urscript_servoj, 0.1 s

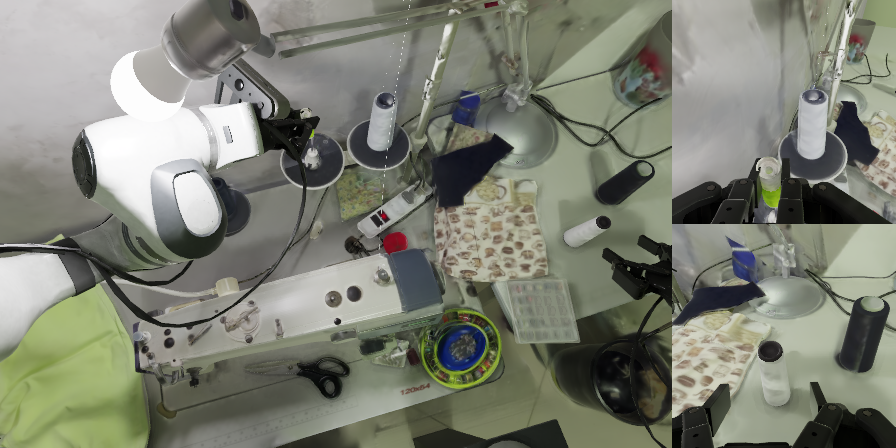R joints 14 -58 -95 -167 -22 174 -69, 335 -595 118, 82 7 -56, 9 -100 0, 70. L joints -141 -40 106 -118 -9 177 55, 642 -90 262, 39 -75 -53, -89 -46 1, 18. Camera 226 -30 831, 37 -9 -93, -25 -97 0
servoj([0.2478, -1.0062, -1.6534, -2.9187, -0.3852, 3.0370, -1.2019]) # right
rq_move(53) # right
servoj([-2.4630, -0.6905, 1.8420, -2.0518, -0.1520, 3.0812, 0.9598]) # left
rq_move(203) # left

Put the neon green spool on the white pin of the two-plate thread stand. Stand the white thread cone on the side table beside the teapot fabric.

servoj([0.2478, -1.0060, -1.6534, -2.9186, -0.3863, 3.0369, -1.2008]) # right
rq_move(51) # right
servoj([-2.4708, -0.7041, 1.8505, -2.0573, -0.1459, 3.0983, 0.9685]) # left
rq_move(254) # left
